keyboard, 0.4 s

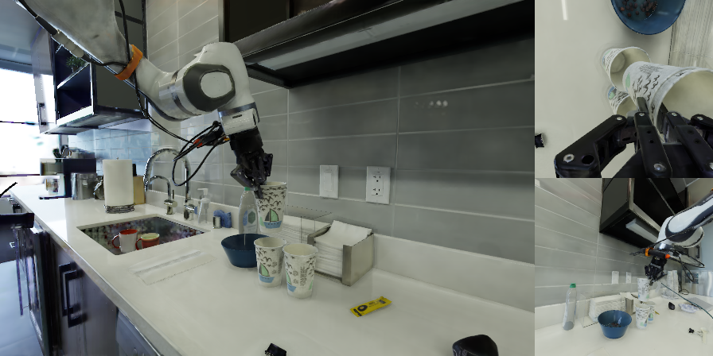R -18 93 660, 23 94 25, 63 -34 70, 10. Camera 348, 0 8 100, 100 0 0

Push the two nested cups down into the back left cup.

> a1 w1
